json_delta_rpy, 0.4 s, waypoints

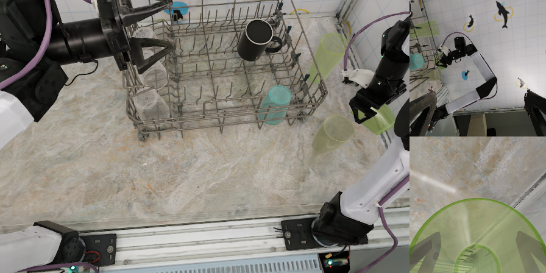R 291 -483 71, -16 -16 -97, 51 -86 6, 80. L 293 30 389, 20 -98 -2, -15 -5 99, 95. Camera -48 -4 686, 44 -4 -90, -8 -100 0

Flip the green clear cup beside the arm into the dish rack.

{"right": {"position": {"x": -1.6, "y": 76.4, "z": 131.2}, "rotation": {"roll": 9.5, "pitch": -12.3, "yaw": -21.4}, "grip": 0.64}, "left": {"position": {"x": -6.4, "y": -6.3, "z": -4.8}, "rotation": {"roll": 0.9, "pitch": -2.2, "yaw": 5.1}, "grip": 1.00}}
